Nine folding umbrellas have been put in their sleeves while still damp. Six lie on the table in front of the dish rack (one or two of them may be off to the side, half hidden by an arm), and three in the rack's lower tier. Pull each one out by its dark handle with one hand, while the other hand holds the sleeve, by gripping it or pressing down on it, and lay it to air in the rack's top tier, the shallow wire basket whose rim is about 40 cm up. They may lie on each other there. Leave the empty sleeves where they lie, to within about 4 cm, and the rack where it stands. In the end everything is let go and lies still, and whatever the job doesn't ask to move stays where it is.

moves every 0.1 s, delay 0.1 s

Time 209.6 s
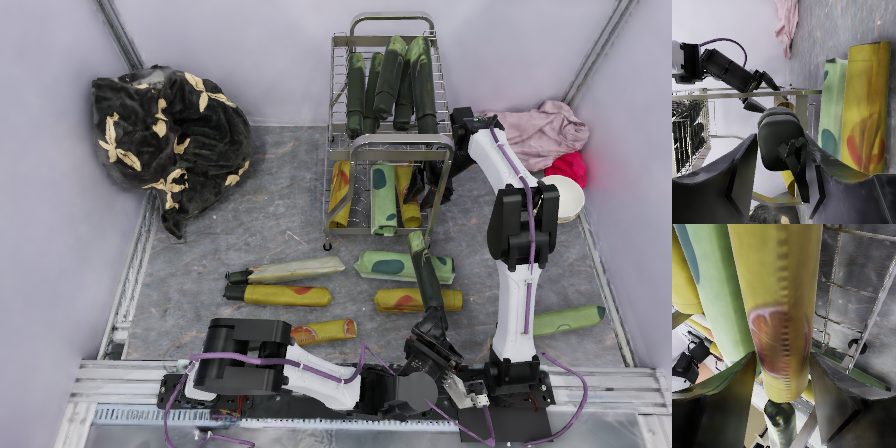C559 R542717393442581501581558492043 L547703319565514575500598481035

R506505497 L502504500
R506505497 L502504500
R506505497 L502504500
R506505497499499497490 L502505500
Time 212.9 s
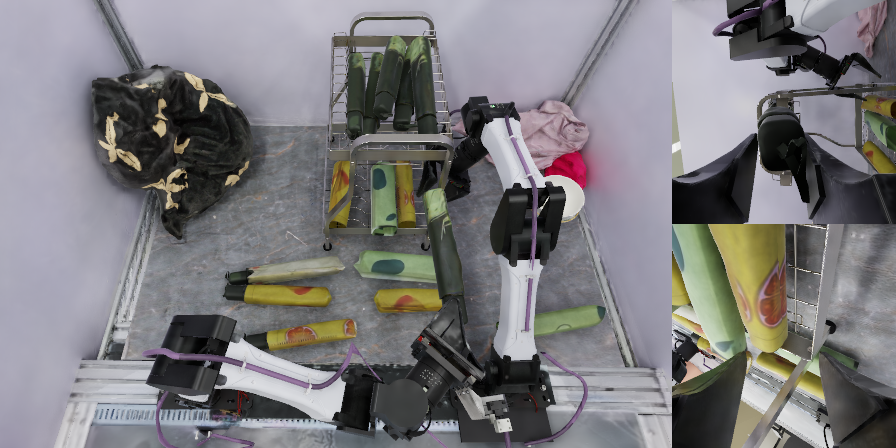C559 R551713395448585500585552494059 L546661309567496574497600509035

R498480495499501505500 L490440498510503501490
R497480496500501505500 L491448498509503501490
R497481496500501505500 L491448502508505501490
R497482497500500505500 L492448506508505501490
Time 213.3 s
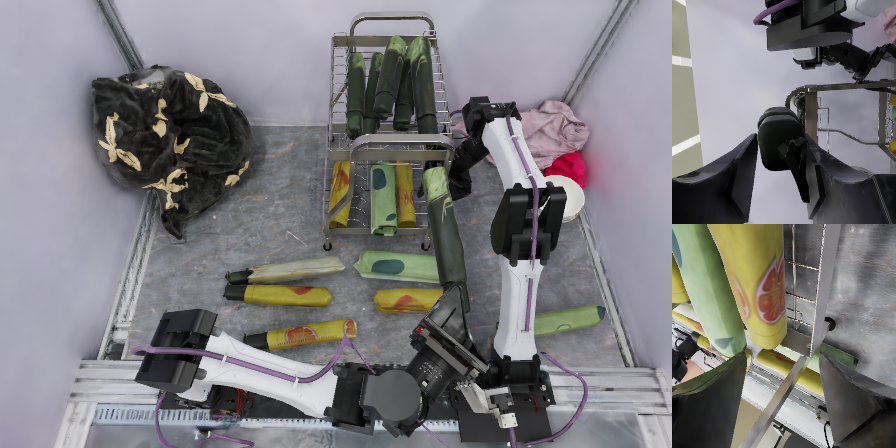C559 R552712394448585499585552493059 L544649310566491574497599515035

R496484498500500504500 L493446511509506502490
R496487499501500504500 L495452510508506501490
R496495498 L494456516506507501490
R498499498 L495460521505507501490
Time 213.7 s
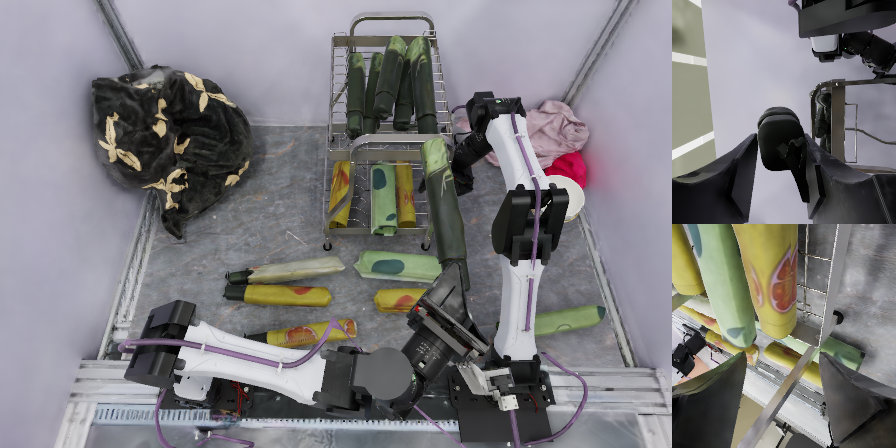C559 R551708394445584500583555493059 L541638314566488574497598519035

R499501498 L496461527504508502490
R500501498 L496467521503508501490
R500501498 L495471523501508500490
L495474525499509499490
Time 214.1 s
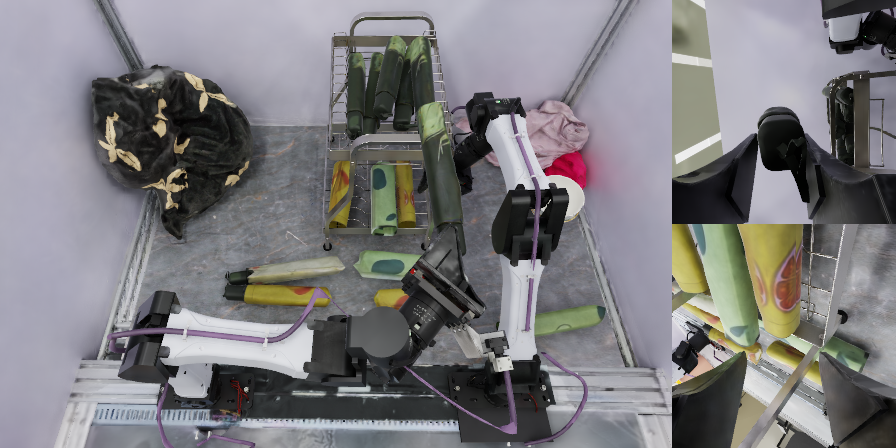C559 R551708394444583499583556493059 L540630324566488574494598521035

L496475531498509499490
R501498501 L495477526498508498490
R500498502 L493478526497508497490
R500497502 L493478525497509496490
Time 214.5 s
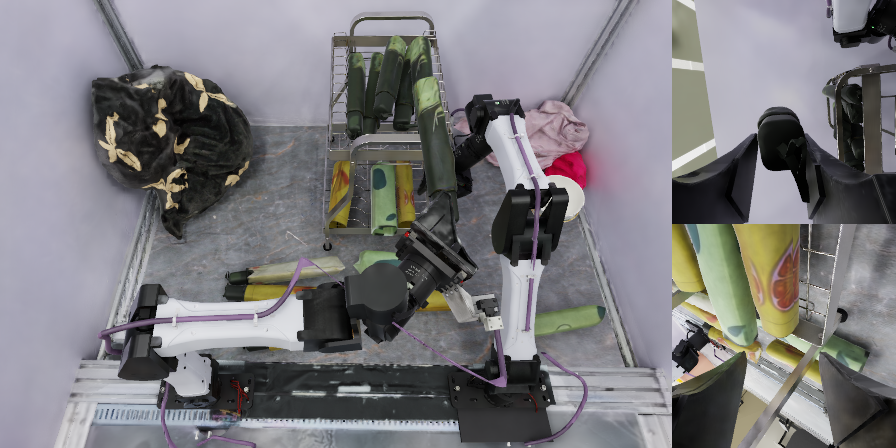C559 R551709393444583498583556492059 L538628336567492574491598518035

R500497502 L493476531496510495490
R501498501 L492476525497508494490
L491476525496508494490
L494478525496508494490
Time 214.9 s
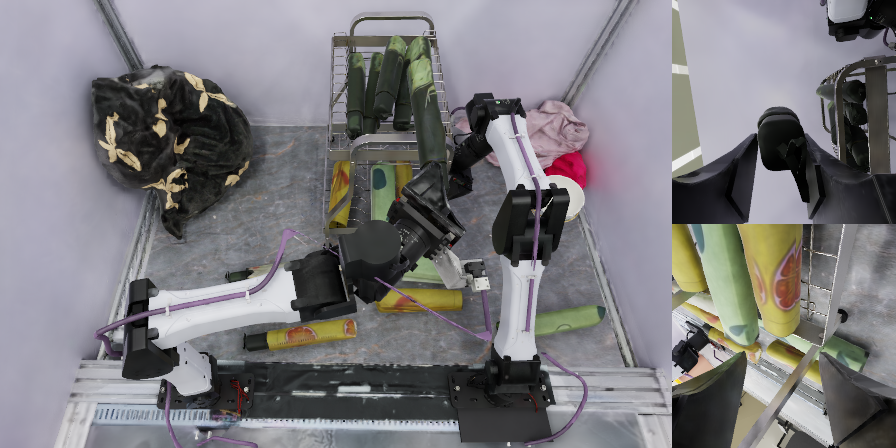C559 R551708393444583500583556493059 L536627348568497573491599513035

L495478529495509494490
L495480525497507494490
L498485527496506495490
L503491528495507497490
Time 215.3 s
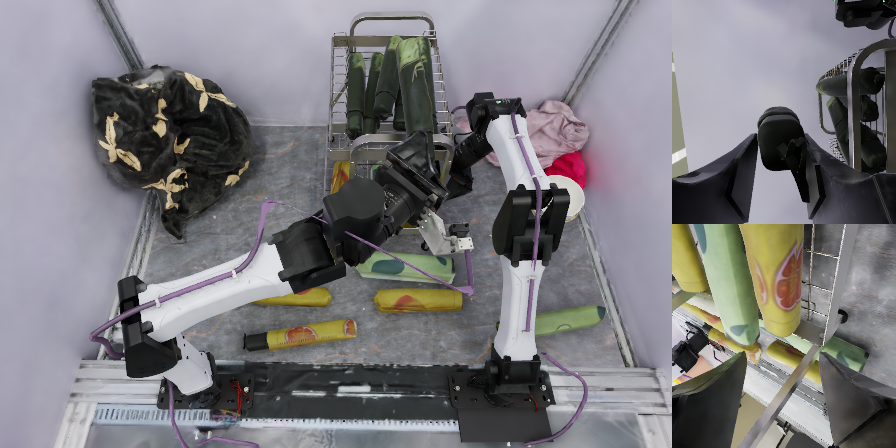C559 R551708394444583500583556493059 L531623359569498572494599508035

L506493534494508497490
L505494528496507497490
L502493528496507497490
L502491528496507496490
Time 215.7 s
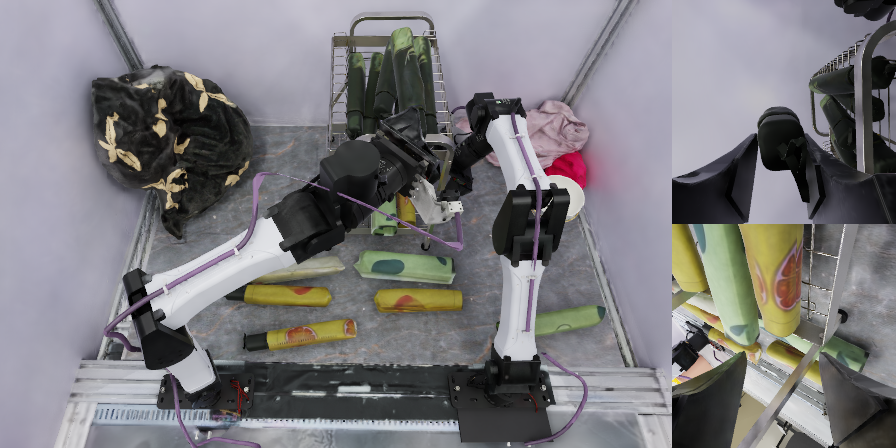C559 R551708394444583500583556493059 L530624372570504572493600501035

L502485532496508495490
L501484527497506494490
L501486524498506495490
L503487518498506495490
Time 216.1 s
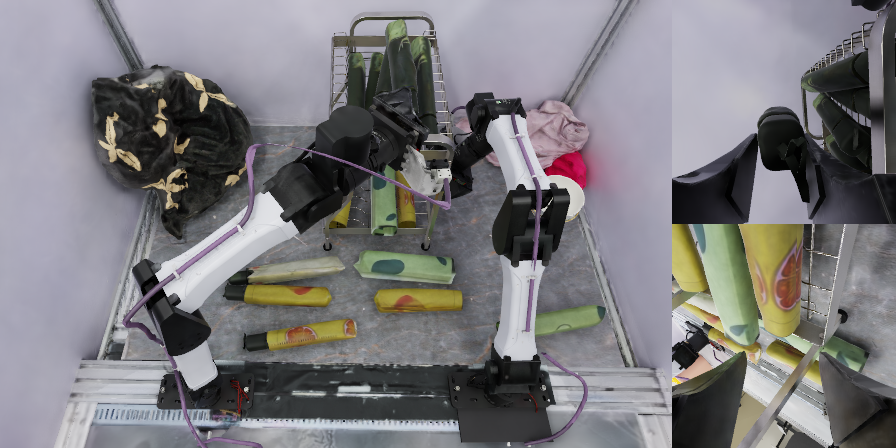C559 R551708394444583500583556493059 L528624383571509570493600494035

L505486516499507495490
L504485515500506495490
L503485510501505495490
L503483507501504495490
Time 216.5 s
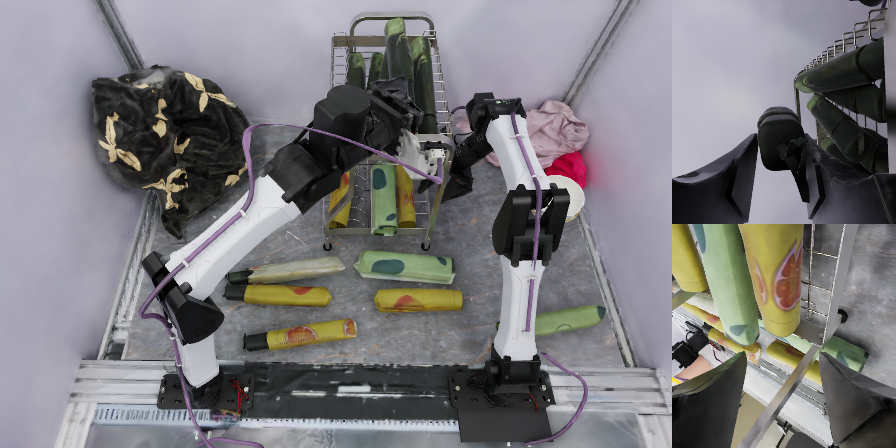C559 R551708394444583500583556493059 L527625390572513568493599489035

L504482505502504494490
L504480505503504494490
L502481506503503494490
L502482507503503494490
